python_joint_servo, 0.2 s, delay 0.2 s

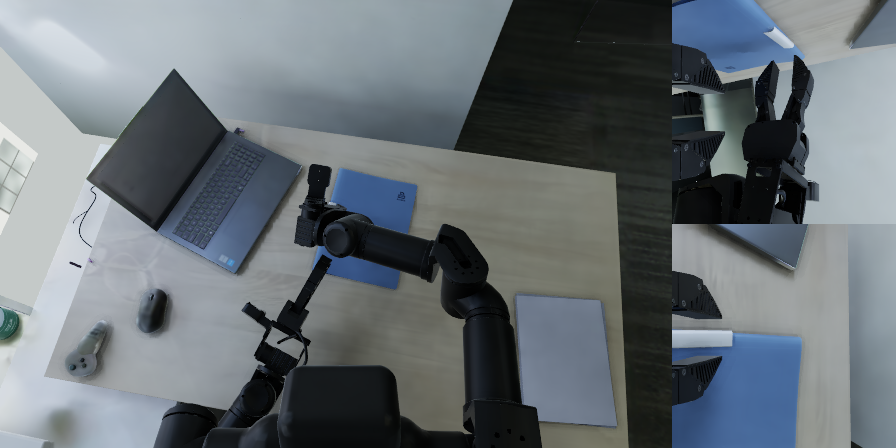R joints -74 -11 94 -73 -128 2 -71, 579 20 58, 51 -10 -86, -19 -98 0, 39. L joints 23 21 -28 -120 86 -8 -4, 406 29 128, 87 -50 1, -7 -11 99, 39. Camera 74 -16 1228, 37 1 -93, -1 -100 -2
right.servo_j([-1.298, -0.185, 1.640, -1.276, -2.242, 0.042, -1.246])
right.gripper.move(0.039)
left.servo_j([0.408, 0.374, -0.487, -2.101, 1.499, -0.136, -0.074])
left.gripper.move(0.039)

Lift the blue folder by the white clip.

right.servo_j([-1.252, -0.152, 1.671, -1.199, -2.219, 0.036, -1.187])
right.gripper.move(0.038)
left.servo_j([0.399, 0.382, -0.508, -2.101, 1.416, -0.138, -0.027])
